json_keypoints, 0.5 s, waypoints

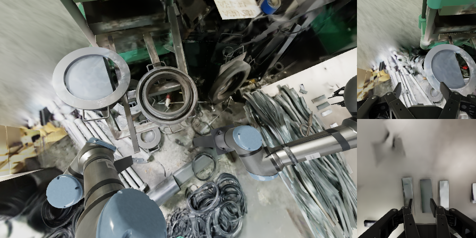R 57 -1205 61, 0 -1 -100, -100 -5 0, 45. L 370 447 405, 44 -1 -90, 0 -100 1, 88. Camera 72 2 759, 16 -16 -97, -26 -96 12
{"right": {"points": [57.9, -1203.9, 181.2, 89.6, -1203.3, 61.0, 25.1, -1206.8, 61.3]}, "left": {"points": [317.1, 448.2, 513.1, 370.1, 392.9, 406.1, 370.1, 500.5, 404.7]}}

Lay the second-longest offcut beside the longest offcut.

{"right": {"points": [175.2, -1080.6, 200.0, 199.1, -1101.3, 79.7, 149.3, -1059.1, 80.3]}}
